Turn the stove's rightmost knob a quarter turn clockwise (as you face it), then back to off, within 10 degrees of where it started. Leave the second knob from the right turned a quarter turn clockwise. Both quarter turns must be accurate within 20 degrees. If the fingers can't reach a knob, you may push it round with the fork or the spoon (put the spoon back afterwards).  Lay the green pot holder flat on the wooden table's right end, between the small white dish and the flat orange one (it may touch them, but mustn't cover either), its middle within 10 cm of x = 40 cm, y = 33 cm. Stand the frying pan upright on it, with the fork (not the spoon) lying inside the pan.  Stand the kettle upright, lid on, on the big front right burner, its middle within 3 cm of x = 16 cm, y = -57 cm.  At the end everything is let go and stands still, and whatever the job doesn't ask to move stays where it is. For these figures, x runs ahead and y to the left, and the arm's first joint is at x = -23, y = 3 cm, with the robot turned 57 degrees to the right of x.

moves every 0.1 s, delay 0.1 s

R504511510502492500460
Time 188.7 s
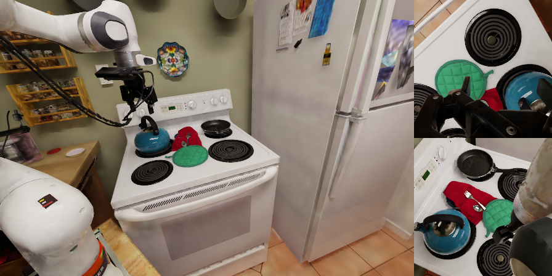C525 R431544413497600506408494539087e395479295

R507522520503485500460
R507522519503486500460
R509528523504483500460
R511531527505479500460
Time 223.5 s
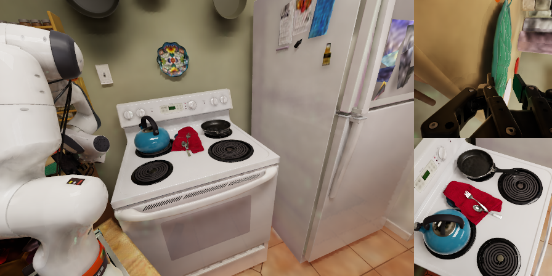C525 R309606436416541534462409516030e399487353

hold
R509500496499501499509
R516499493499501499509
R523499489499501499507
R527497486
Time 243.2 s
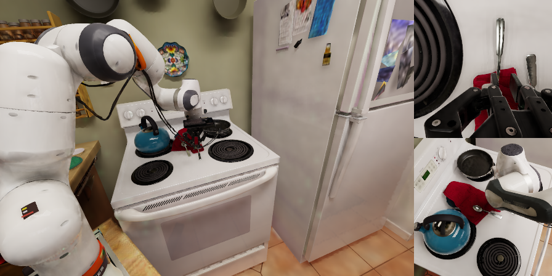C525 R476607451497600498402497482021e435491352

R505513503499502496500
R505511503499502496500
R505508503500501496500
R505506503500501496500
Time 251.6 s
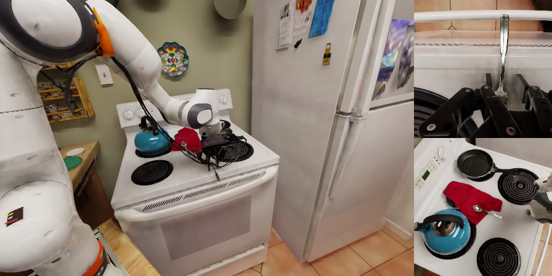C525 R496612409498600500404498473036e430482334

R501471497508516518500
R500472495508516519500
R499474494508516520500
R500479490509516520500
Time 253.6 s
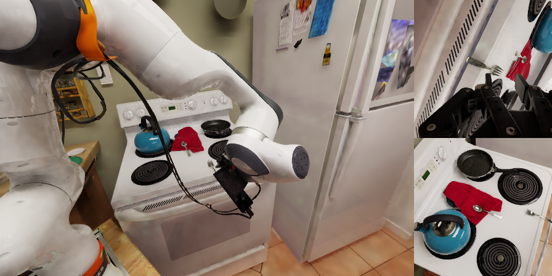C525 R504599386454551573450417527036e445485323

R498522493511516521500
R498524496510515520500
R497523497509514518500
R497520498508511516500
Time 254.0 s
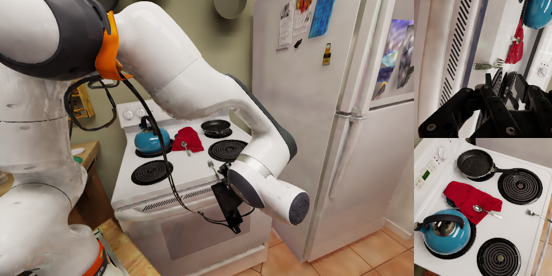C525 R504605385461535585471407525036e453489322

R497513498506507511500
R497510498505505509500
R497509499504505508500
R497509499504505509500
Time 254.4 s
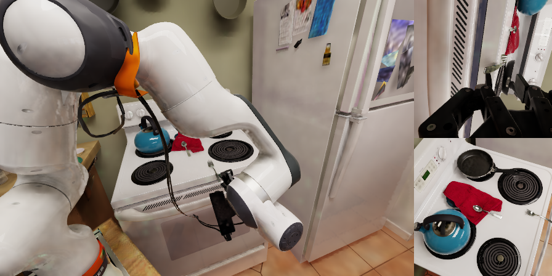C525 R504609385465527590482404522036e458493322

R496510498505506510500
R496511498505506510500
R496510497504505509500
R496507497503503507500
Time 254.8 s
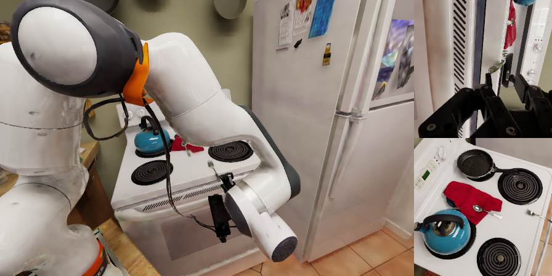C525 R504611386470521593490402519036e461495322

R496504497502501505500
R496501498502500503500
R496500498501499503500
R496500498501499503500
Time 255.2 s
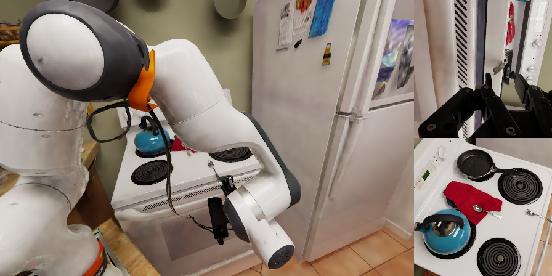C525 R504613386472519594493402518036e462496322

R496501498
R497502498
R498502498
R499501498
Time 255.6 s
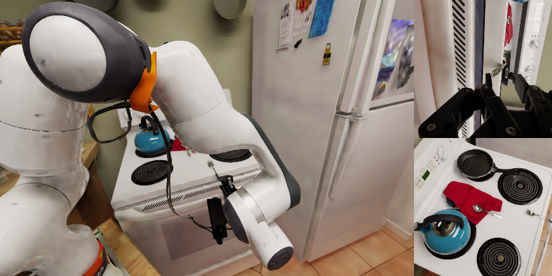C525 R504613386471517594495401516036e463497322

hold
hold
hold
hold
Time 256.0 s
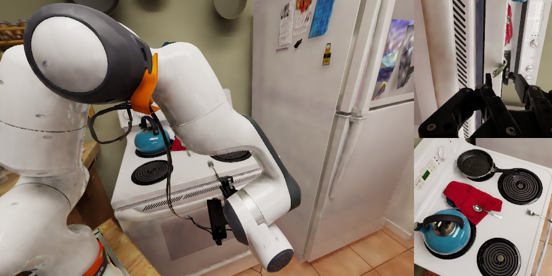C525 R503613385471517594496401516036e463497322

R497503507
R496506515
R494506521
R493507525
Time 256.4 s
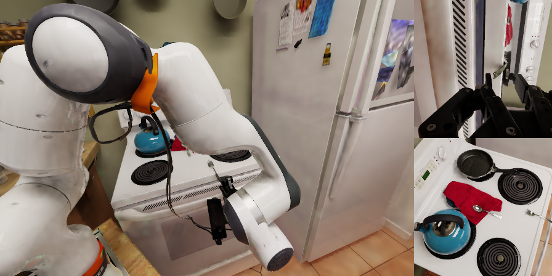C525 R503613386470517594496401516036e463497322

R496507523
R498506521
R500506517499503499500
R501505515498503498500
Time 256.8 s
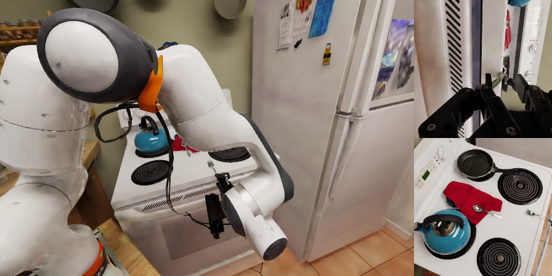C525 R500613391468516593496401515036e463497324

R500504515498503498500
R499504515498503498500
R499502515498503499500
R499502513498503499500
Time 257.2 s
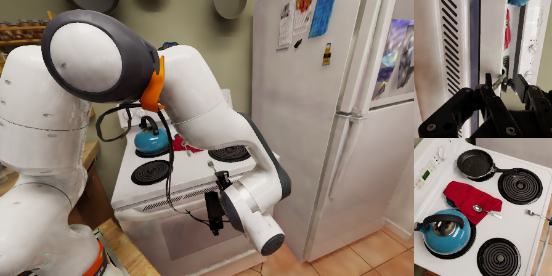C525 R500613394468515594496401515036e463497325

R500503510498503499500
R500503508497503498500
R501503506497503498500
R501503506497503498500
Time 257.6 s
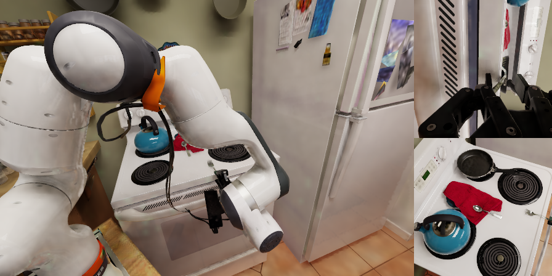C525 R499613395468515593496401514036e463497325

R501503506498503498500
R501503506498503499500
R499502505498503499500
R498500503
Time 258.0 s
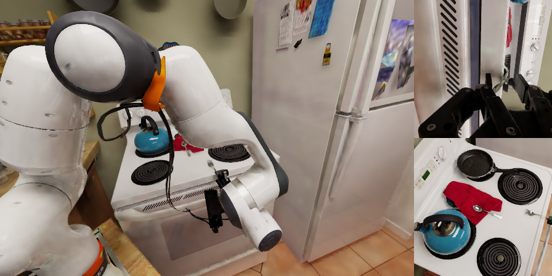C525 R500613396469516594496401516036e462497326

R498499501
R499498499
hold
hold
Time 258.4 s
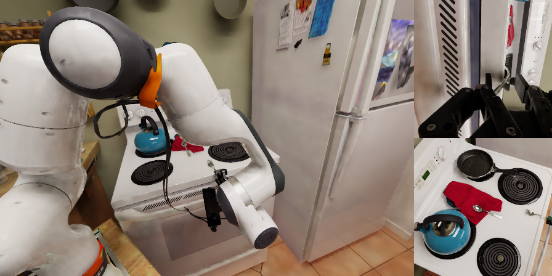C525 R499613397471518594496402517036e461496326

hold
hold
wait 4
R501501499500500500464
R501501499500500500464
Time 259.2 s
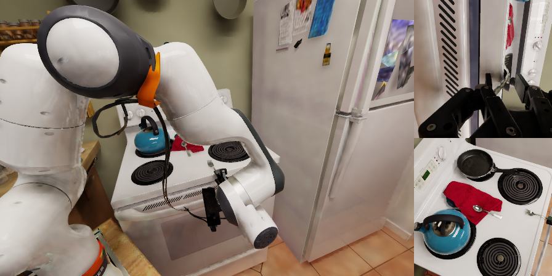C525 R499613397471518594495402517036e461496326

R501501499500500500467
R501501500500499500477
R501503499500499500484
R501505499499499500485
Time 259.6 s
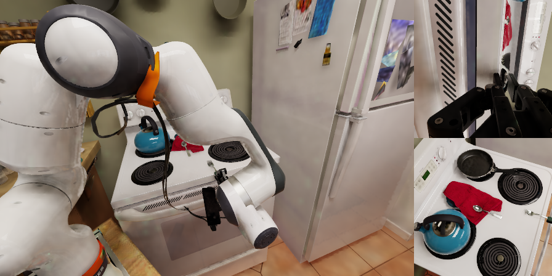C525 R499612397471517594496401516014e461496326

R501506499499499500486
R501506499499499500486
R501506499
R501506499
R500506499
R500506499
R500506499
R499506499
R499506499
R499506499
R499506499
R499506499
R499506499
R499506499
R499506499
R499506499
R499506499
R499506499
R499506499
R500498498499500498490
R500491497499500496490
R500481496499500493490
R500472495499500491490
